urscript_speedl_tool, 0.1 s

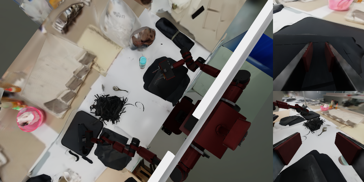R 171 960 175, -82 43 -39, -43 0 90, 66. L -576 1212 -452, -83 55 -5, -5 1 100, 24. Camera 1290, 0 100 4, 100 0 0

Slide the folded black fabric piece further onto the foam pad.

speedl(in_tool([0.000, 0.000, 0.000, 0.00, 0.00, 0.00]), a=5) # right
rq_move(71) # right
speedl(in_tool([0.081, 0.003, -0.115, 0.00, -0.02, -0.05]), a=5) # left
rq_move(189) # left
